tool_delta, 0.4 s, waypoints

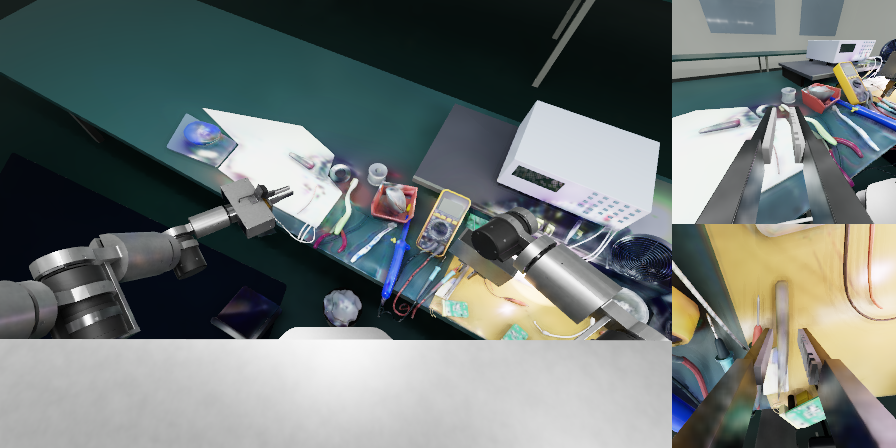R 361 840 294, 0 100 0, 74 0 -67, 21. L -127 712 475, 80 22 55, 57 -1 -82, 12. Base. Camera 870, 0 88 47, 100 0 0

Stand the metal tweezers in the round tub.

R501500516500500500499 L500500500500500500499 B500500500
